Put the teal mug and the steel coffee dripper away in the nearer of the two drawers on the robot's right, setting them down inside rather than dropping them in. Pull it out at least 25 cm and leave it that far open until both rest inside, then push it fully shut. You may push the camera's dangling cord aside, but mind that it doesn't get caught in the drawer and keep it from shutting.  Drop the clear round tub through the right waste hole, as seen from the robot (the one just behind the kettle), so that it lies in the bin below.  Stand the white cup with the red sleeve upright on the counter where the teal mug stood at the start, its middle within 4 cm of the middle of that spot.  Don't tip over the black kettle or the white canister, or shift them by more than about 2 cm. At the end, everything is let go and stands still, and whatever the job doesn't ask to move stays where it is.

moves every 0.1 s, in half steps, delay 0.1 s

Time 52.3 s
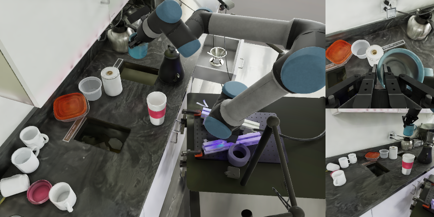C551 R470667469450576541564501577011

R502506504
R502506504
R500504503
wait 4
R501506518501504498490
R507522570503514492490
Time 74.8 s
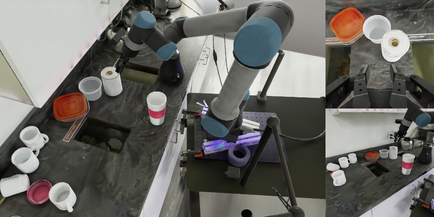C551 R450700464456589508524504597039

R470510427508470496500
R487506467503488500500
R496504492
hold
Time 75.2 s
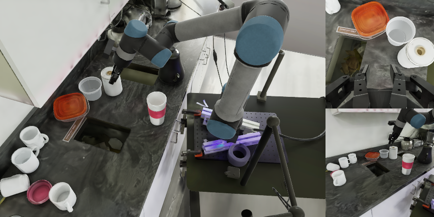C551 R446701454456590505512500599039

hold
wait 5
R493512502502494497500
R474542508506482492500
R450578512508466486500
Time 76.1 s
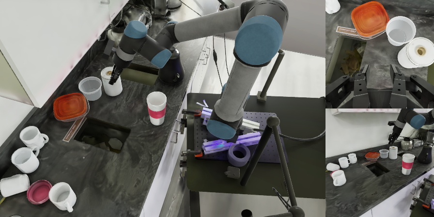C551 R444704455458590505508499600039

R437606513511456483500
R442606511511456483500
R461580505508468489500
R480536503504484495500
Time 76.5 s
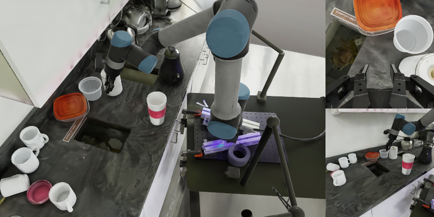C551 R435723457467594500483493598039

R493508500
R496496499
R497498500
R497496500
R497496500
R488500506501494498500
